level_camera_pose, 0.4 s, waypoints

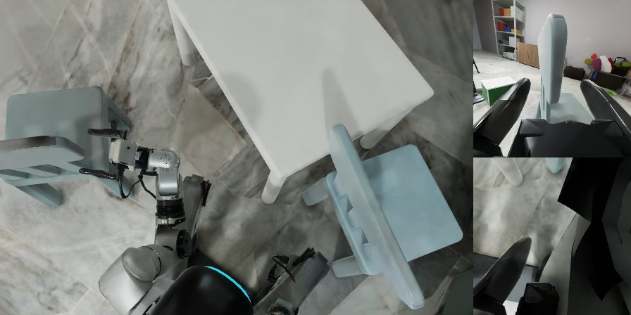R 162 1143 2, 23 86 45, 91 -3 -41, 78. L -325 747 251, -99 -13 9, 11 -15 98, 77. Camera 1304, 0 95 30, 100 0 0
R541786250523586545591497459078 L419687313401487509511485598077

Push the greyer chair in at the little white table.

L414684314400501496495484599078
